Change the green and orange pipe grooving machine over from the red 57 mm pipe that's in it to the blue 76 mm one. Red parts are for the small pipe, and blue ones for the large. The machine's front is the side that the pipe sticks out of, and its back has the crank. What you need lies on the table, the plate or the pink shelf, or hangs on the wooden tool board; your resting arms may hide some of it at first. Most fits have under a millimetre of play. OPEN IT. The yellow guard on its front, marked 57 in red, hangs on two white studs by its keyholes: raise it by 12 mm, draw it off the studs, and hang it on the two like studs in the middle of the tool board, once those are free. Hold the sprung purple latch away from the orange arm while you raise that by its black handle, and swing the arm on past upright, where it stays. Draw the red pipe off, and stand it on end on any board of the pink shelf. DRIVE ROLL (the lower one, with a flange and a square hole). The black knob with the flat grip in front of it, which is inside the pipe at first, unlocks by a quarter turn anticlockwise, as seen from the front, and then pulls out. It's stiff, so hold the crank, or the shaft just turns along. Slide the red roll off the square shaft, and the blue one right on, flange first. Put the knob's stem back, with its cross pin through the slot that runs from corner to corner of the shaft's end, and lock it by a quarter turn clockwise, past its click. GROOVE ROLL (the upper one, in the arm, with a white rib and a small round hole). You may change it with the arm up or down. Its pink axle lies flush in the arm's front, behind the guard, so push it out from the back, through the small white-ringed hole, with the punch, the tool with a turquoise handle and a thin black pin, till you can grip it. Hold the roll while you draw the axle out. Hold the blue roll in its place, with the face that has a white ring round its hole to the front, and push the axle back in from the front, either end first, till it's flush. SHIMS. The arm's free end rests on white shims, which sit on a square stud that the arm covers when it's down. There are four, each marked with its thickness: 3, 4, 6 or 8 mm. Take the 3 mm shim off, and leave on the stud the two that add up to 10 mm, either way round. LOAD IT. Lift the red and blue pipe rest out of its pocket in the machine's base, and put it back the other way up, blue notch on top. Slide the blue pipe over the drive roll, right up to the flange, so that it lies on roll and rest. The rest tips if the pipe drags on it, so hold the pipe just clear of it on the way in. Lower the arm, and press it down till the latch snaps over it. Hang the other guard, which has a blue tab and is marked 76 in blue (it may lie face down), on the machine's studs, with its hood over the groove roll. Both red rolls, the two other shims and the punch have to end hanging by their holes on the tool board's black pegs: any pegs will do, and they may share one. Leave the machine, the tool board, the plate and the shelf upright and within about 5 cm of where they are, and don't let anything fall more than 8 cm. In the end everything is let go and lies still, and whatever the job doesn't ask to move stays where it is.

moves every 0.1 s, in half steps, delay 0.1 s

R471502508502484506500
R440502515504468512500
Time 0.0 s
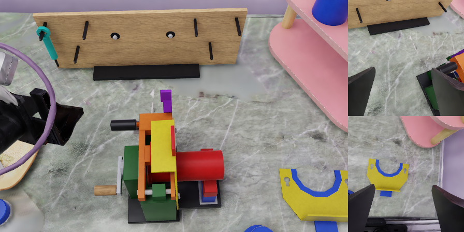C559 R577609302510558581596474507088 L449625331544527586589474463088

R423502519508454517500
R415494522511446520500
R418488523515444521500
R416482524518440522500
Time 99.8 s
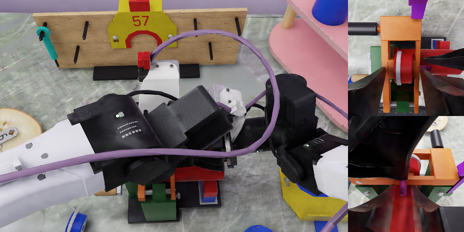C559 R500633311401516496496500600026 L493630313497577564600501503056

hold
hold
R500502500497500500474 L499498498500500500460
R500502500497500500474 L499498498500500500460
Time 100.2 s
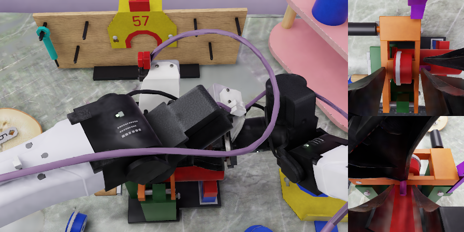C559 R500633311401516496496500600021 L493630313498577564600500503050

R500502500499500498483 L499500498500500500471
R500500500499500498491 L502500499500500500489
R500500500500500500491 L502498499500500500489
R500500500499500498491 L502500499500500500489
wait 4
R506500498
R511502494497498500491
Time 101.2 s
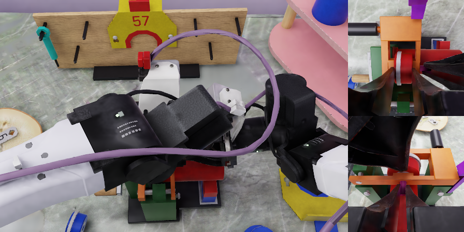C559 R500634311401516496496500600009 L493630313497577564600501503028

R517502492
R518502491497496500491
R521502488
R527502489496496501491
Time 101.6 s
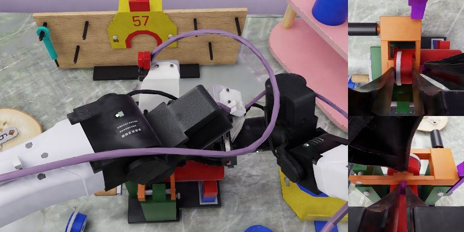C559 R500634311401516496496499600009 L493630313498577564600501503028

R528500490496496501491
R529500495493498501491
R500500500500500500491
R500500500
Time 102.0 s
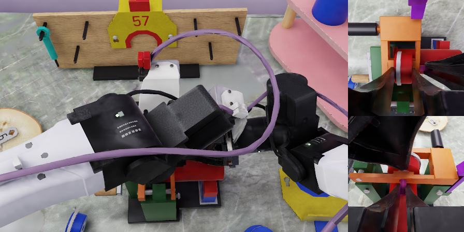C559 R500634311401516495495497600009 L493630313498577564600501503028

hold
R503500503
R509502498499500498491
R515502496497498500491
R517502492
R514502489
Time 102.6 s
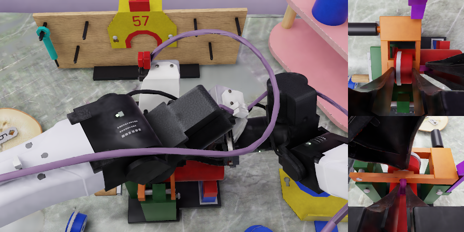C559 R500634311401516495495497600009 L493630313498577564600501503028

R520502489
R525502490
R529502495
R533500499496500501491
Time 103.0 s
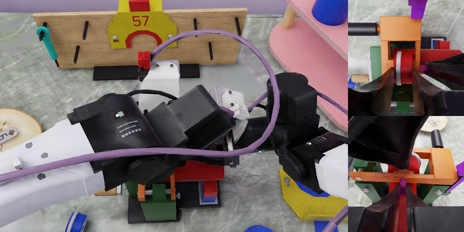C559 R501634311401516495494495600009 L493630313498577564600501503028

R531502500
R524502501
R520502499
R517502499
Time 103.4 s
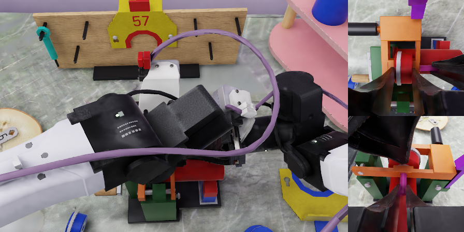C559 R503634311401516494494496600009 L493630313497577564600501503028

R514502499
R514502499
R514502499
R513502500
R513500500
R517500499
R518502501
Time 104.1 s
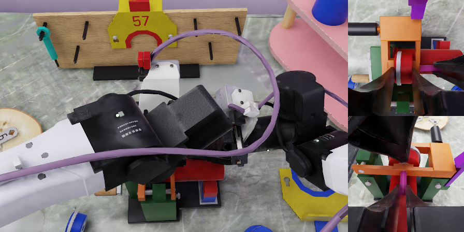C559 R504634312401515494494497600009 L493630313497577564600501503028

R512502498
R506502498
hold
hold
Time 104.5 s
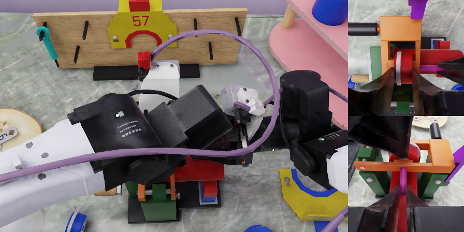C559 R506634312401515495494499600009 L493630313497577564600501503028

hold
hold
L496494498
L495488497497500503490
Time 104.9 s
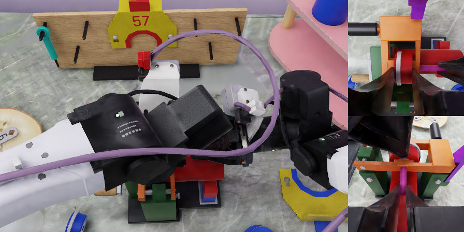C559 R506634312401516495494498600009 L493630313497577564600501503028

L491484495
L489478493497500505490
L488476492
L491470492
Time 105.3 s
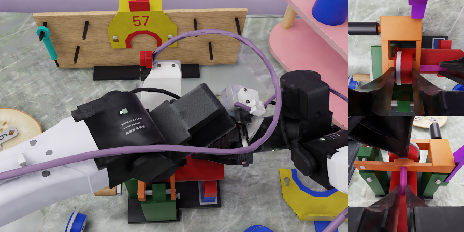C559 R506634312401516495494498600009 L493630313496578563600503503028

L489468493
L489462493500500503490
L489462496
L489468496
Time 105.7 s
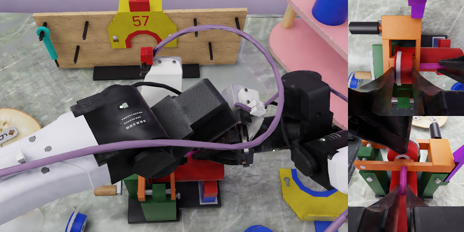C559 R506634312401516495495498600009 L493629313496578562600503503028

L487468497
L490466498504500499490
L492462499
L493460501505500496490
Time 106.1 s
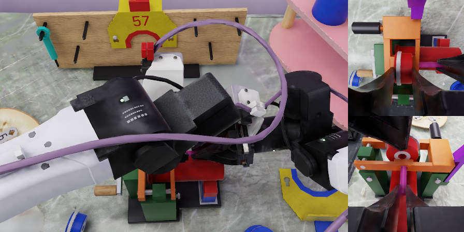C559 R506634312401516495495498600009 L493626313495579561600504504028

L494458502506500495490
L497458503506500495490
L498458504508500494490
L498460504508500494490
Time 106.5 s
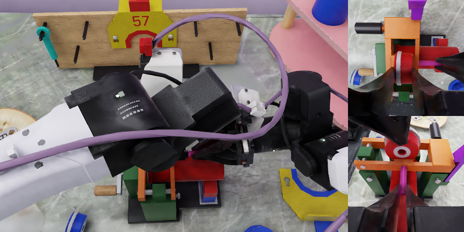C559 R506634312401516495495498600009 L493624312495579562600503504028

L498468504506500495490
L498472504506500495490
L498472504506500495490
L498474504506500495490
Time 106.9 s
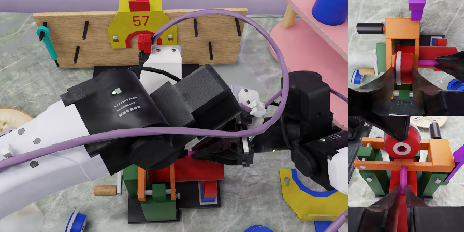C559 R506634312401516495495498600009 L493623312495579562600503504028

L498474504506500495490
L498476504506500495490
L500478503506500495490
L498482504505500496490
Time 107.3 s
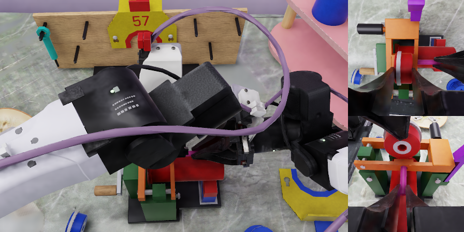C559 R506634312401516495495498600009 L493622313496578562600502504028

L497484503
L497484503
L497488500
L500492500
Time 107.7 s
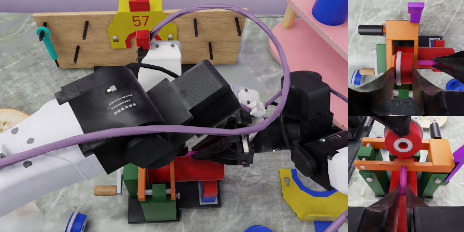C559 R506634312401516495495498600009 L493621313496578563600502504028

hold
hold
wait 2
L498478522499518498490
L494456543496534498490
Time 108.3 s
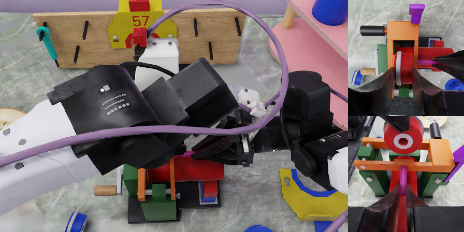C559 R506634312401516495495498600009 L492619313497577564600501503028

L478456562497544497490
L465462572498546494490
L462480567498550494490
L461502560497554497490
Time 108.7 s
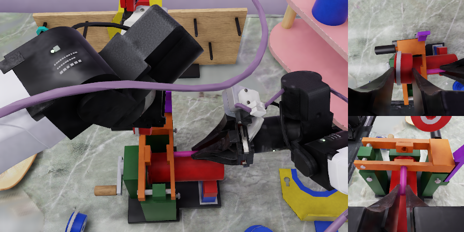C559 R506634312401516495495498600009 L487613321504577564600501492028

L464522557497554500490
L464530557497556500490
L484524544499548496490
L485522545503548495490
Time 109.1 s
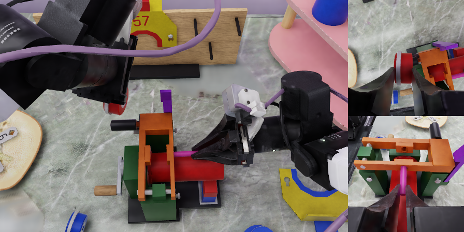C559 R506634312401516495495498600009 L475612331513578561597503475028

L484522547505548496490
L472526554506550498490
L481522546506540495490
L485536548507544499490
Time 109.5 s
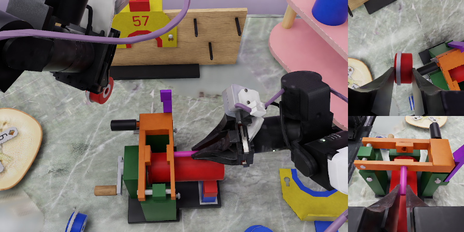C559 R506634312401516495495498600009 L466615339521578559591507459028

L492548548507550502490
L495550548507550502490
L490566557508550504490
L494584559507550505490
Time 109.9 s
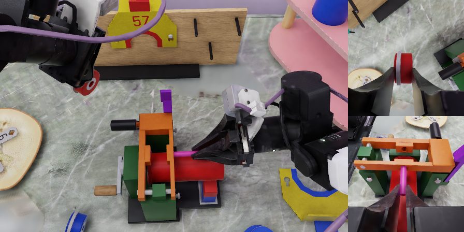C559 R506634312401516495495498600009 L459617345526577558583513445028

L502596557504552505490
L498602555504550502490
L494598556506548498490
L488594556508546494490
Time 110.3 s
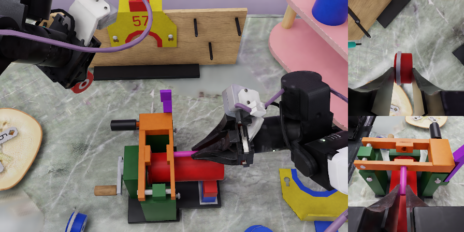C559 R506634312401516495495498600009 L454627351530579554572519433028

L484590557508544491490
L483590555508542491490
L482590551508540488490
L495572538507534487490
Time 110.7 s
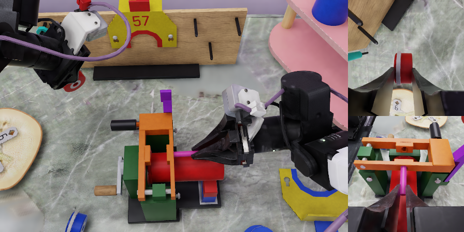C559 R506634312401516495495498600009 L446639359535578551560523424028

L495574532504530486490
L495574529504528486490
L496578527503526485490
L492580522501522486490
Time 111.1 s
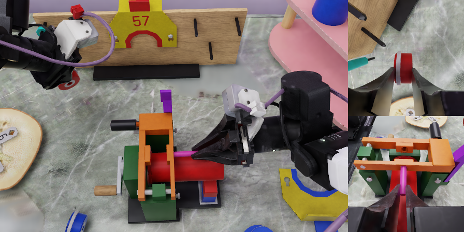C559 R506634312401516495495498600009 L441645364539577550554525420028

L504564512500518484490
L515556506500514484490
L521552501499512483490
L520554499496510483490
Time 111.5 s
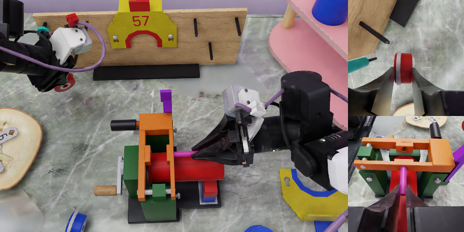C559 R506634312401516495495498600009 L436652367540577550551527418028

L519558498495510484490
L517558496493508485490
L516556495493508485490
L518550493495508484490
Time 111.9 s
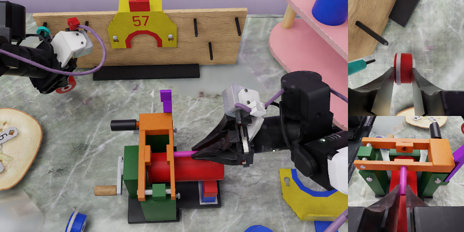C559 R506634312401516495495498600009 L435655368540577550551527418028

L518550491493508485490
L517550486492508483490
L518546488492508483490
L518544488493508485490
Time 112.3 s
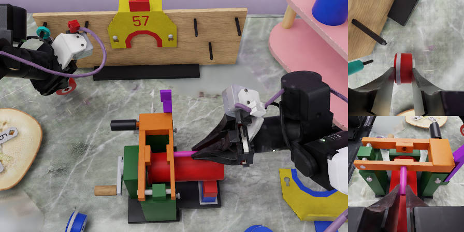C559 R506634312401516495495498600009 L435657368540577550551526418028

L521540488493508485490
L521538488493510485490
L521538488493510485490
L521538488493508485490
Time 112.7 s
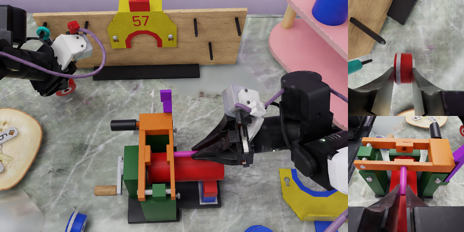C559 R506634312401516495495498600009 L435657368540577549551526418028

L521536488493508485490
L518522491497506487490
L516502497501506489490
L513496500501504492490
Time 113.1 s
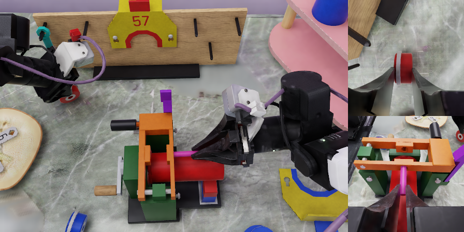C559 R506634312401516495495498600009 L436662366543578546550522416028

L509496498
L504498499
hold
hold
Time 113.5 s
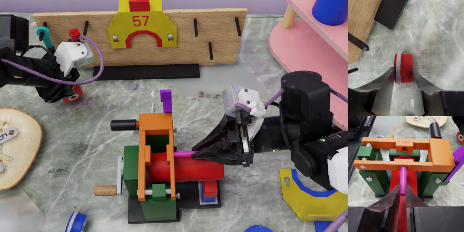C559 R506634312401516495495498600009 L438662366547575546549520415028

hold
hold
L498500501498500501529
L498498501498498501529
L498498501498498501525
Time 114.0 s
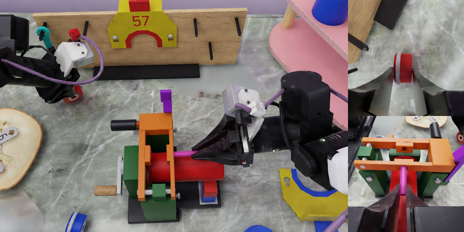C559 R506634312401516495495498600009 L438662366547575546549520415042

hold
hold
hold
hold
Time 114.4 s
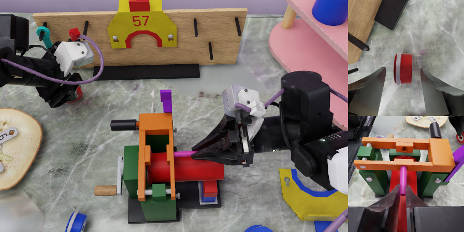C559 R506634312401516495495498600009 L438662367547575546549521415055

L497502497
L498506494
L488494482
L479482471494500502500
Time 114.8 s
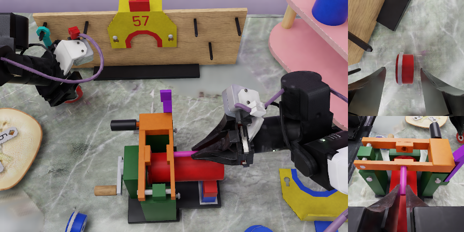C559 R506634312401516495495498600009 L438661367547575546549521416055

L476464448494490502500
L473444429495480504500
L485430412503472503500
L495434401504468502500
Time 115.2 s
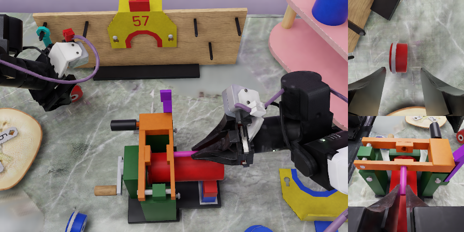C559 R506634312401516495495498600009 L435659361545577545554517417055

L501454409503468500500
L506476413500468500500
L511488414500468500500
L508492408498468501500
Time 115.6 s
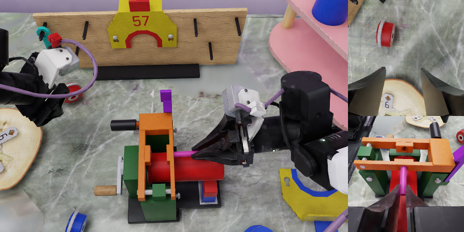C559 R506634312401516495495498600009 L435651347537578551565517426055

L504490432501474502500
L504490435503472503500
L501502425500470503500
L505512404494468502500
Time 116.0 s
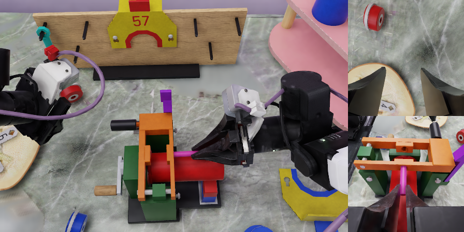C559 R506634312401516495495498600009 L437649336531578555574517435055

L502508419497472503500
L497506420497468503500
L496514413498464504500
L497520397495460504500
